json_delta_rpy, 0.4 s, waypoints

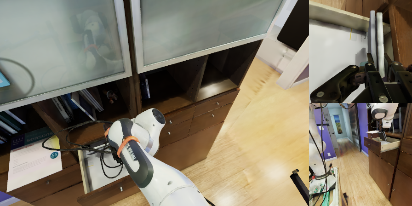R 678 111 388, 32 63 -71, 91 1 42, 19. Camera 229 63 1123, 61 -27 -74, -40 -92 0

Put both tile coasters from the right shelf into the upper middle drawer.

{"arm": {"position": {"x": 13.7, "y": 1.9, "z": -29.1}, "rotation": {"roll": 0.6, "pitch": -1.3, "yaw": 0.2}, "grip": 0.00}}
